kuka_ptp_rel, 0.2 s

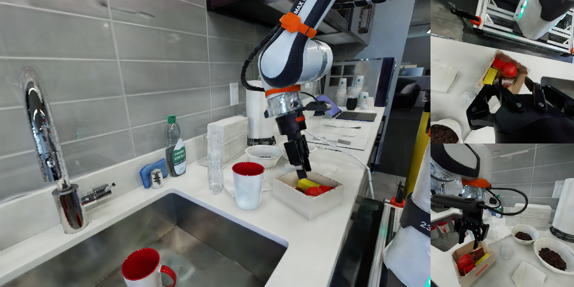R joints -9 -11 -7 -159 -4 126 -24, 260 -82 94, -38 6 -92, -16 98 13, 64. Camera 92 452 354, 65 -70 -31, -74 -67 -4

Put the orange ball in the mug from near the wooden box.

PTP_REL {A1 0.04, A2 -0.09, A3 -0.09, A4 -0.66, A5 -0.51, A6 0.87, A7 -1.11}
